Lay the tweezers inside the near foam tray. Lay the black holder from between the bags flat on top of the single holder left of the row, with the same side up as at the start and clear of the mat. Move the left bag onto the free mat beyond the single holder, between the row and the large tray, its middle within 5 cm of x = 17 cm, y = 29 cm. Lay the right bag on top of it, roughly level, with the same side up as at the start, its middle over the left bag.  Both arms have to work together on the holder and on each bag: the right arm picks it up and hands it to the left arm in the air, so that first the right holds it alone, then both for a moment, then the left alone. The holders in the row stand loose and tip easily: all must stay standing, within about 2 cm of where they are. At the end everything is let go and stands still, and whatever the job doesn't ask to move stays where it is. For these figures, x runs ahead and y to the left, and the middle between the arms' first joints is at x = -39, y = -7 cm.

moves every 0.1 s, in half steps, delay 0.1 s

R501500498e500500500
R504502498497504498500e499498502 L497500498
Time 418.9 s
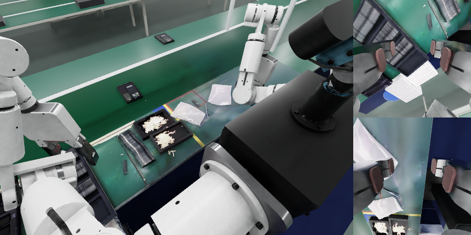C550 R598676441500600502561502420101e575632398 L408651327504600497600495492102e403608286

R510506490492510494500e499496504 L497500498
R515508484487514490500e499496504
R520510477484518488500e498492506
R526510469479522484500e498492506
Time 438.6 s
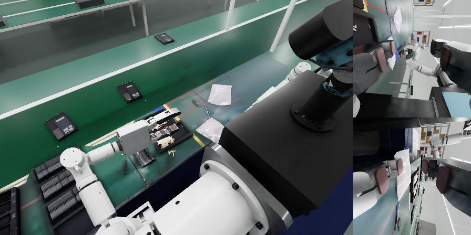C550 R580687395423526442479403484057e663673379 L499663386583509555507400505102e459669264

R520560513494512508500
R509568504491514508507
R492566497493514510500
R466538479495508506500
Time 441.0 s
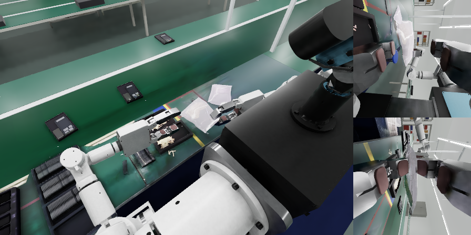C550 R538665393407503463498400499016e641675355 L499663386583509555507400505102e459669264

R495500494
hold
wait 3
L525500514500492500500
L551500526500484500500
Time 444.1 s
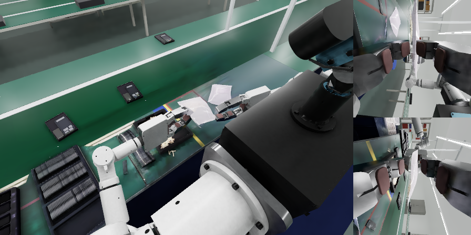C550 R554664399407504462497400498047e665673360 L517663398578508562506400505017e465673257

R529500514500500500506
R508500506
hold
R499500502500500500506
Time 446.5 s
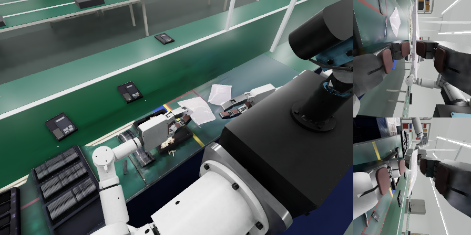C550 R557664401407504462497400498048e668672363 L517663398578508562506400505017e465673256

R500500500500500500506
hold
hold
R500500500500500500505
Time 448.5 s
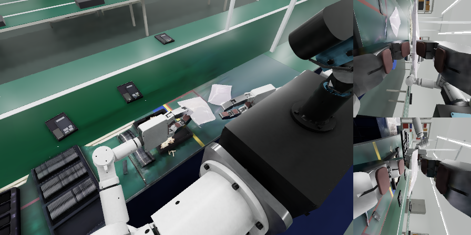C550 R558664400407504463497400498048e669672367 L517663398578508562506400505017e463673256

R514504555512490481500 L455498484498498503500
R522506591523486470500 L420500473494496505500
R528508613526482462500 L394500465491492508500
R529506624528480459500 L382502461493492510500
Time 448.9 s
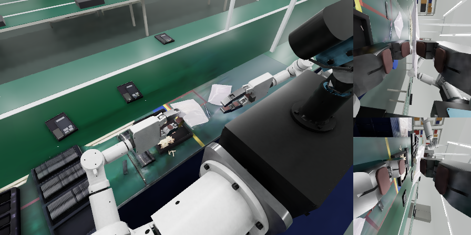C550 R561665414413523456481403487050e670667388 L505663393576512564508401509017e457671253

R527504630530478457500 L377502458493492510500
R530506630528480456500 L374502458493492510500
R531502636530484457500 L372504457492492511500
R526508629526496455530 L372500457490492510500e443474482
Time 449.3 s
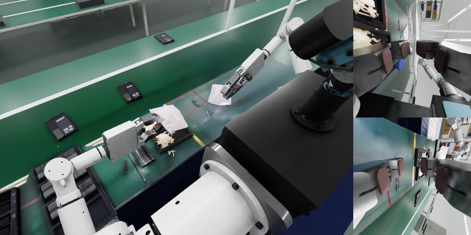C550 R568668441434558452454419463051e664647427 L479663384571521567515402515017e444667247

R524508628526508455524 L372498457491492508500e448472486
R522514611521524458508 L371496458494490508500
R514514598518536466500 L372500457493490510500
R515522586518540469500 L371506458490492510500
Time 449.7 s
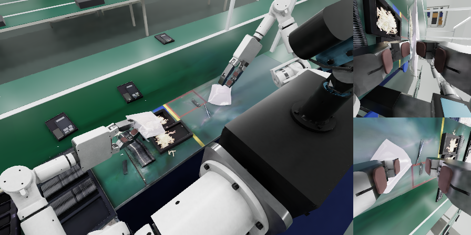C550 R574672468456585473424448461077e653628443 L449663373565531570520405524017e430659242

R515520584518542469500 L372512461489494512500
R514522581516542469500 L375526466488494513500
R511522578516540469500 L378536469485494514500
R512522581517540468500 L382550474484498515500
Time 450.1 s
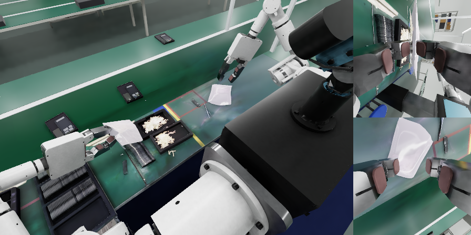C550 R578677487473596497405473485076e647625445 L422669365559543569527410534017e417649241

R511520578516540469500 L390560480482500517500e447446530
R512522581516542469500e420484503 L410552483483500512500e460454530
R513522580517542470500e411484498 L430534490488500509500
R502540547510526480500 L464518495494500505500
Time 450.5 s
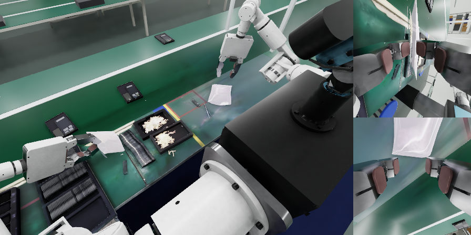C550 R581682505498599514401496515076e635621446 L403680362554556563536417543017e408640245

R499556522506512489500 L492502501
R503534510502504494500
R503512500
hold
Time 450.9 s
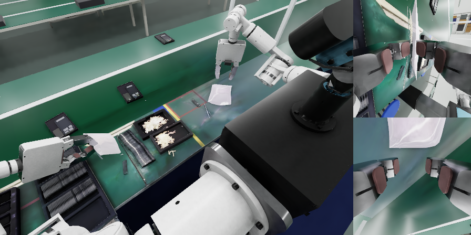C550 R582689508505599516402501521076e629622445 L401681362553557562536418544017e406637246

hold
hold
R492522504 L500518500
R483542510500496500500 L500538500
R490548497 L503538500
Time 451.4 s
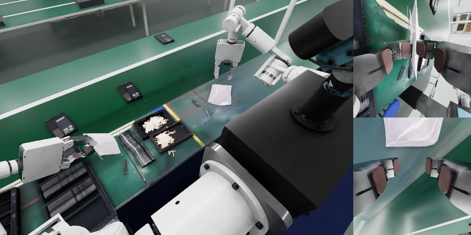C550 R579693509504599516402501519076e629623444 L401684362553557562537418544017e406638246

R497546488 L503530500
R494526471 L500524500
R491508456499498502500e494534481 L500524500
R480502443496490502500e490534477 L501512498500498500520
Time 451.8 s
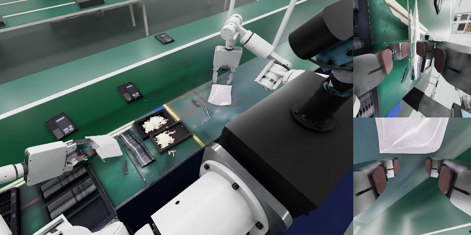C550 R578699505504599516402501519076e630628442 L401689362553557562537418544017e408639246

R471504428494484501500 L500502497499498502520
R471504426494480501500 L498498496498500503521
R475504426494480501500 L496498495498500503513
R480502427494482501500 L490500490492500507500
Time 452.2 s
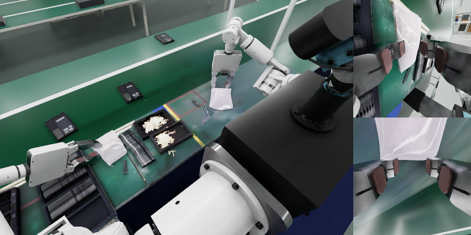C550 R573699491502599514400501507076e628633438 L401690361552558562537419545050e408640245

R481502426494482501500 L486504485486500512500
R485502424494480501500 L486506485484502515500
R486502425494480501500 L488506483482502514500
R489502424494480498500e482526474 L491482488488500509500
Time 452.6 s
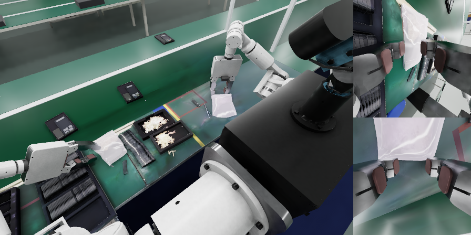C550 R569699475500600510400500493076e627638434 L398692358547569555544428553051e406637245

R492502421494480498500e479528472 L494462495
R493502420493482500500 L492436497502500501540
R496502425494482501500 L494416495504500498540
R499502422496480499500 L494418498504500498524
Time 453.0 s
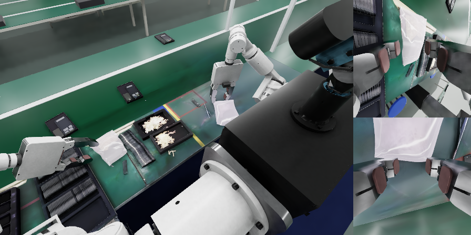C550 R568699457499600504403500477076e624644429 L397680356546571553546430555090e403632246

R503502420494480498500 L494432498503500500511
R504502425494482498500 L526452499509506492500
R506502429494482498500 L556468502516510485500
R503502460497490500500 L588470503522514477500e532546501
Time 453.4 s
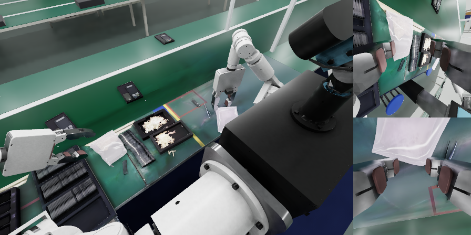C550 R569699441500600500407500463076e622647425 L402668356552565556543424548101e402631246

R500502490e494508488 L613466502527520470500
R499468504 L622470514527518470500
R497436508 L620478523522514474500
R506434512487488520483 L624486531518512479500
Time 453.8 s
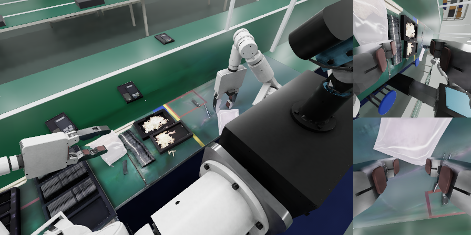C550 R569695439500600500408500462076e621648424 L424662358569544558532410529101e410641247

R519448514475476536483 L622496537515508484500
R534464518472476541500 L623502542511506486500
R536476515469476544500e616508519 L621506546510506487500
R540482517468476546500e612504514 L622506547510504487500
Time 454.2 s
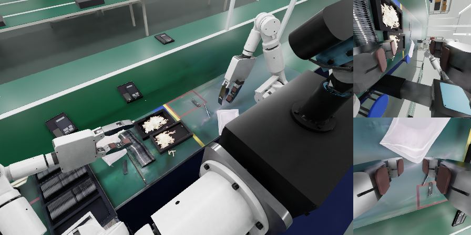C550 R574684441472593476423464448053e633646429 L453661368577527558522404516101e425655251

R541482516469474544505 L620506547507504488500
R551486498466482545500 L624506548507506488500e586544535
R557492480464488548500 L624504548508506489500e591540536
R573506450465500544505 L618502546508504489500
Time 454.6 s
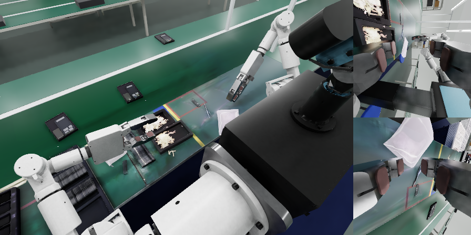C550 R583682441449569449452428450058e653649427 L478662378581517556514401510101e442664257

R584514421464512541500 L615502544508504489500
R588522409465514536500 L589502532507504490500
R588524409468516533500 L566502525503502492500
R568518429475514526500 L533502512
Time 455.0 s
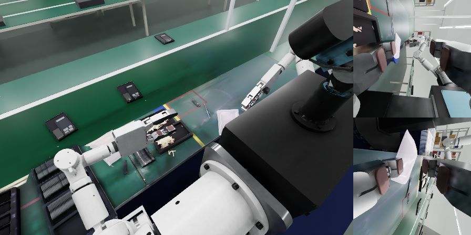C550 R601685423428537442473407474053e670658411 L497663386583509556508400505101e454669261

R553514442478510519500 L510500503
R527508470487506510500
R509504492
hold
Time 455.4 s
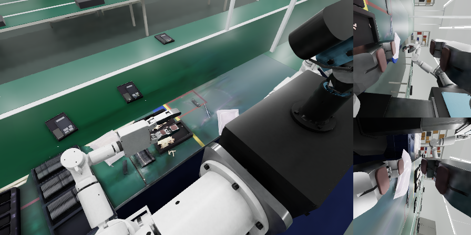C550 R608687416423526442479403485054e677662401 L500663386583509555507400506101e457670262

R500500500500500500505
hold
hold
hold
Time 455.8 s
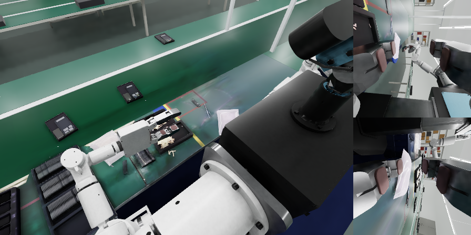C550 R608687416423526442480403485058e677662401 L500663386583509555507400506101e457670262

hold
R500500500500500500505
hold
hold
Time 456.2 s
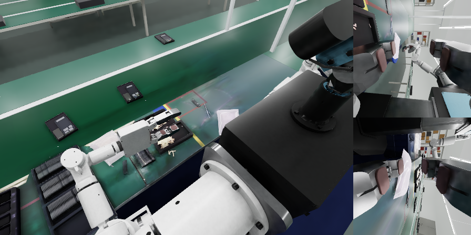C550 R608687416423526442480403485052e677662401 L500663386583509555507400506101e457670262

R500500500500500500506
hold
hold
R500500500500500500506
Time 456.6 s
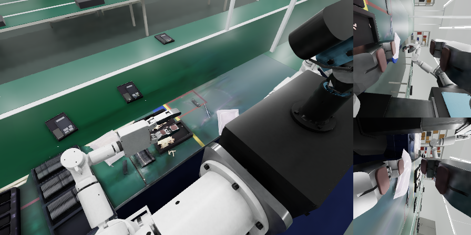C550 R608687416423526442480403485058e677661402 L500663386583509555507400506101e457670262

R484486521507498490500
R468474543515496484500
R447460568524494475507
R438450583528494466500
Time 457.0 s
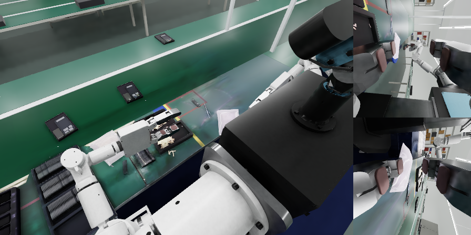C550 R602682424428539443469408476054e672658410 L500663386583509555507400506101e457670262

R432446591532494464500
R428446596533494462506
R436458579531502458520
R445476564529510454522
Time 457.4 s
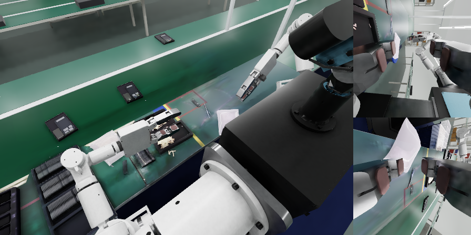C550 R588672443445571455444429457070e660646429 L500663386583509555507400506101e457670262

R460498537524520458506
R474514515519530462500
R482524504518534463500
R484528501518534463500
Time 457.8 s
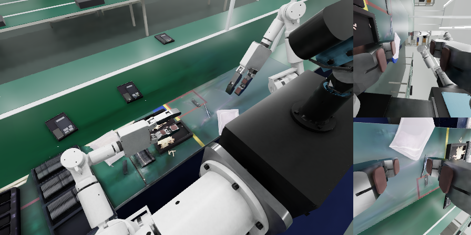C550 R582674448464590476417457465075e648640436 L500663386583509555507400506101e457670262

R486528499515534464500
R484528498516532462500
R482528497515532464500
R481528498515534464500
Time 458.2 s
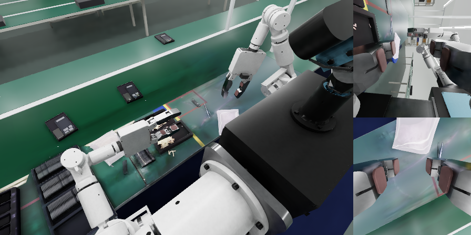C550 R579681448488599494402487487076e636639436 L500663386583509555507400506101e457670262

R487544498508522476500e463498492
R491558498504508488500e502514487
R503538500502504494500
R501510498
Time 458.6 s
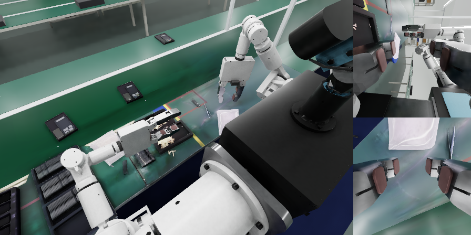C550 R577689448500600499400500497076e629639435 L500663386583509555507400506101e457670262

R502500501
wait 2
R495518504
R492538507501498498500
R499544502
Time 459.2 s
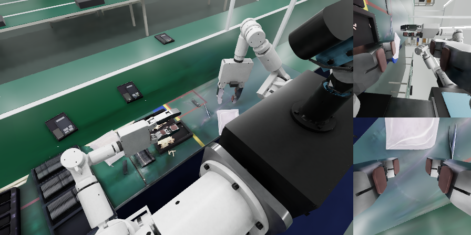C550 R576693449500600500400500497076e630641433 L500663386583509555507400506101e457670262

R502542497
R503528482
R504514468
R489506464500492500500e480520477
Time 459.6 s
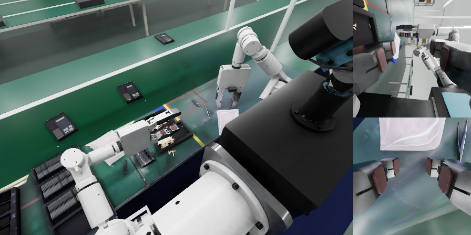C550 R576699446501600500400501497076e632644431 L500663386583509555507400506101e457670262

R478502466500482500500e470516480
R469500464499476502500
R468500466499474502500
R483500482500486500500
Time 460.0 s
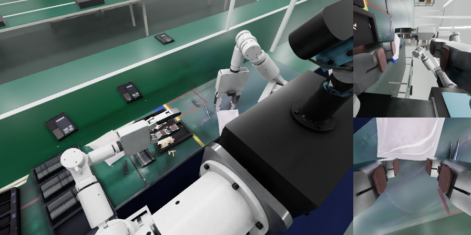C550 R572700439501600500402501481076e628646428 L500663386583509555507400506101e457670262

R494500495
R499466504
R500430510499498502500
R505432514489482522483
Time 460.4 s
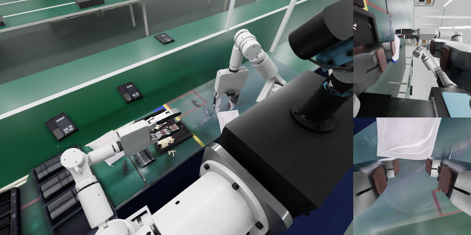C550 R571693439500600500402500478076e628645429 L500663386583509555507400506101e457670262

R513450512478468539483e577506518
R525468514476466542500e599518504
R528478513475468544505
R530482513474468545500
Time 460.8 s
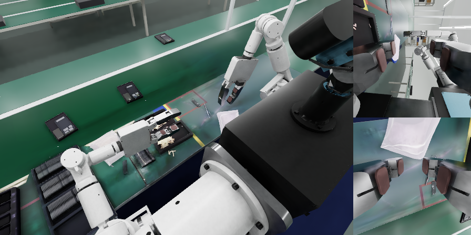C550 R573685440476595481415470458055e639644432 L500663386583509555507400506101e457670262

R529482514474468545505
R536486499472470547500
R541488488470474547500
R562502451466492545505
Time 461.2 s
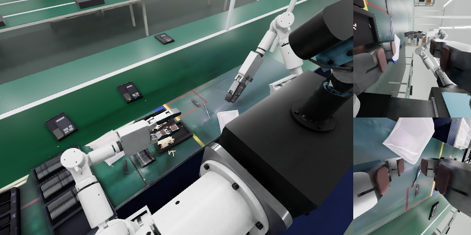C550 R579682440453575454445434449056e656647428 L500663386583509555506400506101e457670262

R576514415465508544500
R587524400464514541500
R584524398464518535506
R567520418472514527500
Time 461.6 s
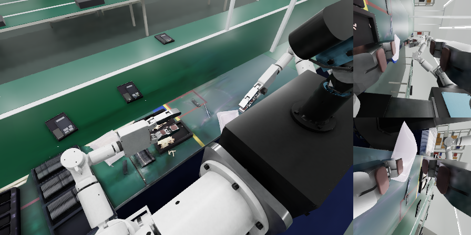C550 R597685421428539442472408473056e674658409 L500663386583509555506400506101e457670262

R551514438479512522500
R525508466487506510506
R506504492
hold
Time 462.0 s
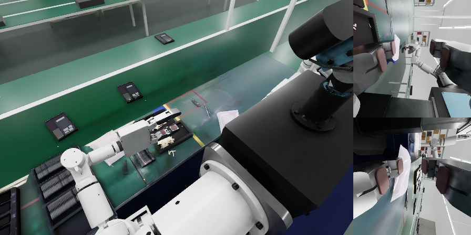C550 R604687412423526442479403484052e681662396 L500663386583509555506400506101e457670262

R500498500500500500505
hold
hold
R500500500500500500506
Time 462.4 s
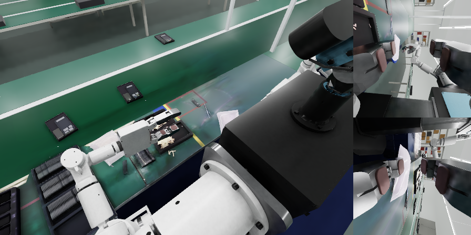C550 R604687412423526442479403484055e681662396 L500663386583509555506400506101e457670262

hold
hold
R500500500500500500505
hold
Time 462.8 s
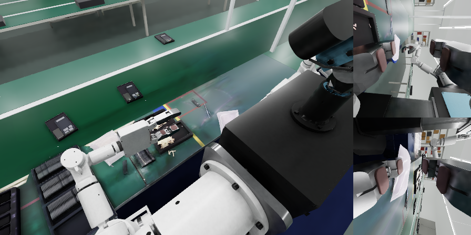C550 R604687412423526442479403484055e681662396 L500663386583509555506400506101e457670262

hold
R500500500500500500507
hold
hold
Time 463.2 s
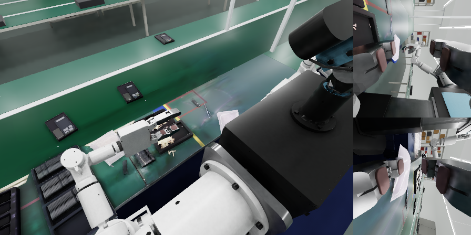C550 R604687412423526442479403484053e681662396 L500663386583509555506400506101e457670262

R500500500500500500505
hold
hold
R500500500500500500505
